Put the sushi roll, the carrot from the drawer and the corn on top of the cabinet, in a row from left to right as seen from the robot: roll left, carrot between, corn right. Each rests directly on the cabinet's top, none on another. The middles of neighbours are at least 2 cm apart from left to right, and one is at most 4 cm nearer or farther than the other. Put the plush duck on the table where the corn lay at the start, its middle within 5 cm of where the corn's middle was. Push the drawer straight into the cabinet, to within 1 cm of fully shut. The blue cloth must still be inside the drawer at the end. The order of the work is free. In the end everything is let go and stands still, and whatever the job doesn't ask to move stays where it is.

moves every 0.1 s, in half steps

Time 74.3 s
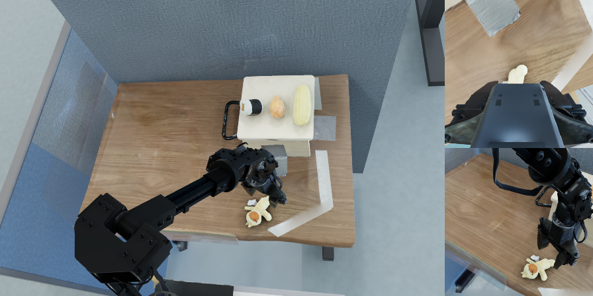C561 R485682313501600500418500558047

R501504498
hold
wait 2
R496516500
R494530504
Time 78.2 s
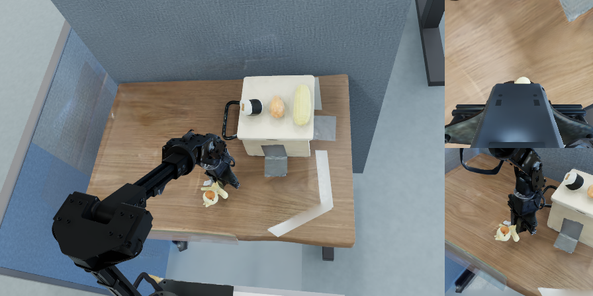C561 R462684325499600501420499560013

R430506535
R435508532497494501490
R434512532497494501490
R431514533
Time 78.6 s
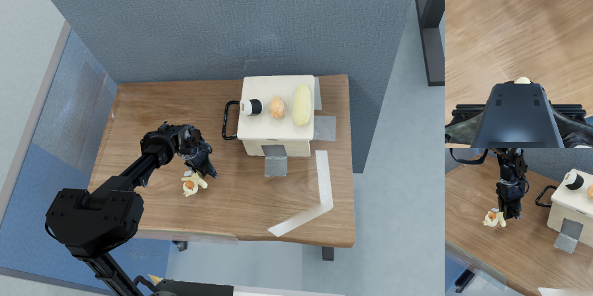C561 R450684331500600501420499560013

R437516529497494501490
R443518524497494501490
R451520519
R457518515
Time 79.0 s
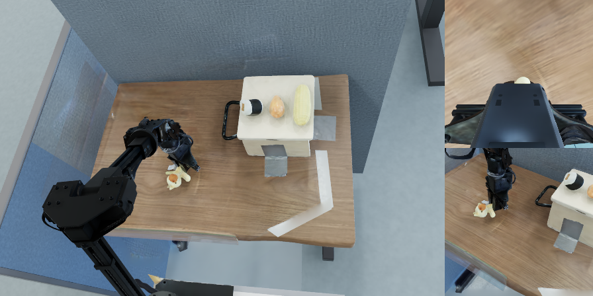C561 R441686336500600501419499559013

R465518512
R471514512
R477512508
R486516503
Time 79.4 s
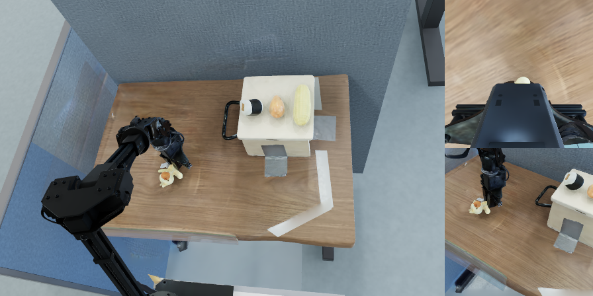C561 R436688339500600500418500558013

R492518499
R494522498
R496520500
R496520500
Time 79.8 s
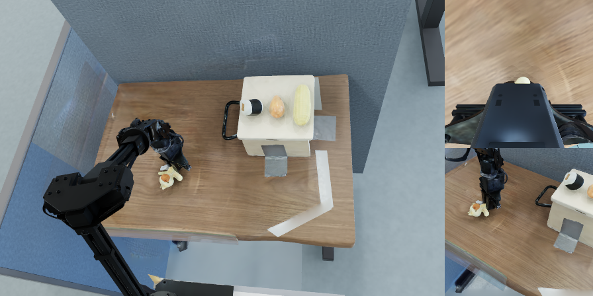C561 R436690339500600499418501558013

R496516499498500499528
R498508499500500500528
R498506499500500500520
R500506500
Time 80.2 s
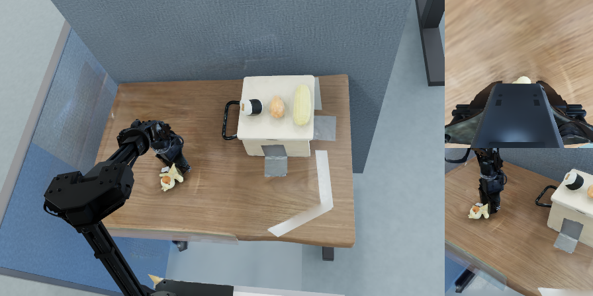C561 R435691339500600499418501558039

R500504500
R498506499
R500504500
hold
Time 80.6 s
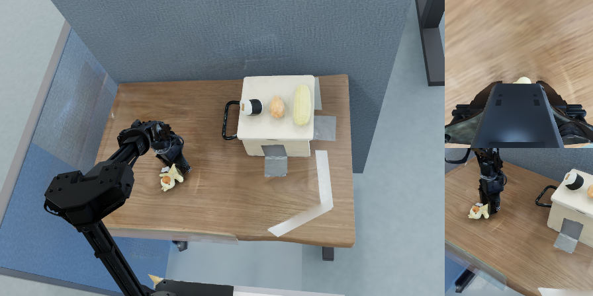C561 R435692338500600498418501558039

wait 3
R500480500
R499458502
R499438502
R499422504
R501408503504500501518
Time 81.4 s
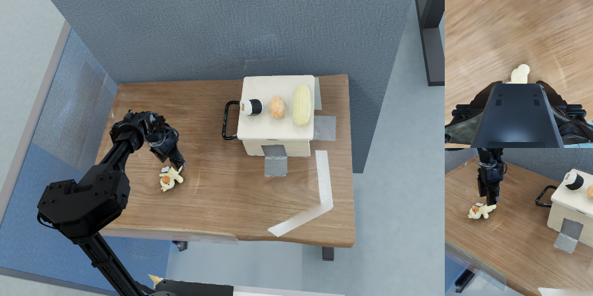C561 R435681338499600496419502558042

R500396504504500500518
R500430504504500500510
R501468503
R503492499
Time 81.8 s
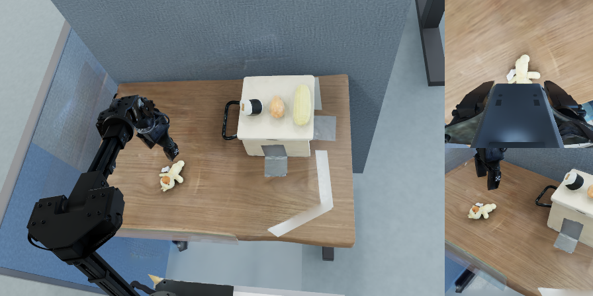C561 R435670339499600500419499558056

hold
R501498496
R501496498
hold
hold
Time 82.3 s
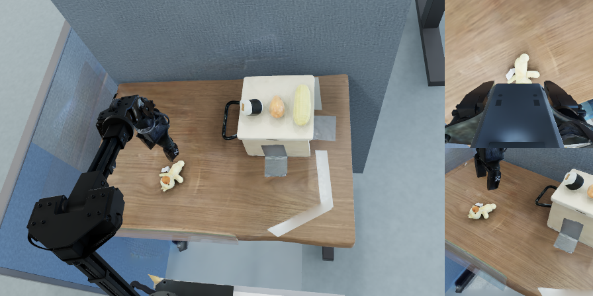C561 R435670339499600499419500558056

hold
hold
hold
hold
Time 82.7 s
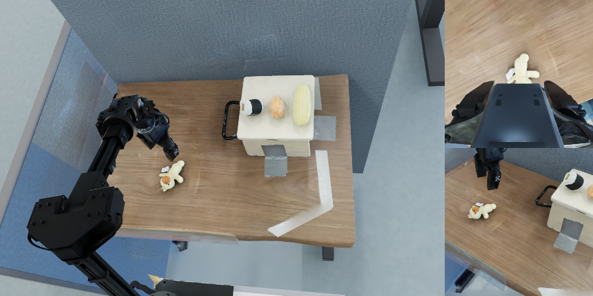C561 R435670339499600499419500558056

hold
hold
hold
hold
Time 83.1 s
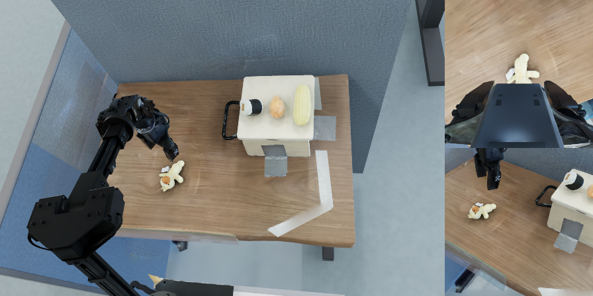C561 R435670339499600499419500558056

hold
hold
hold
hold
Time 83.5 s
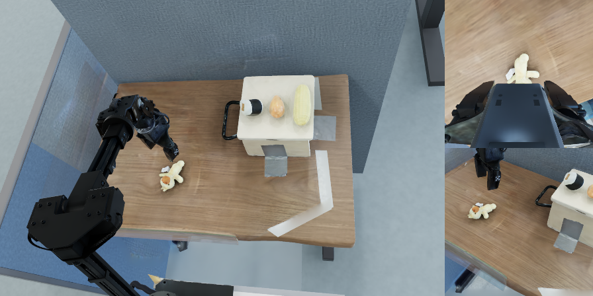C561 R435670339499600499419500558056

done
